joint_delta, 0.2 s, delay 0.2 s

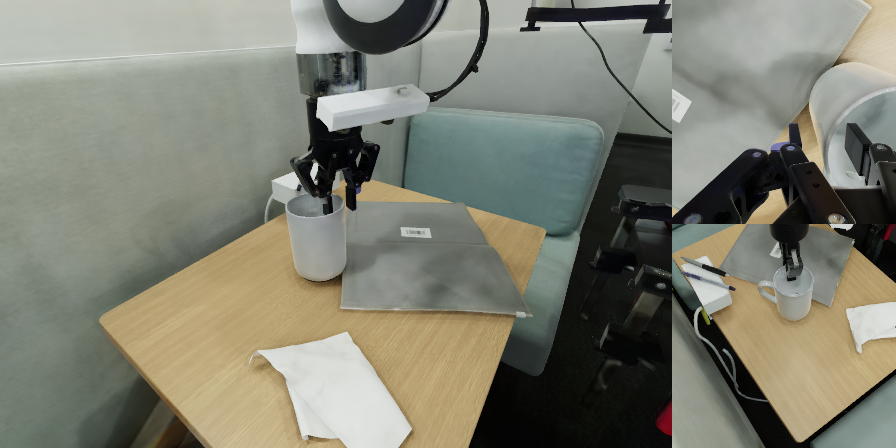R joints 15 34 -5 -114 2 148 37, 579 99 109, -6 -1 -100, 49 87 -4, 38. Camera 350 491 353, 44 -73 -52, -86 -51 0

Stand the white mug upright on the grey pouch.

R500500501500500500500462
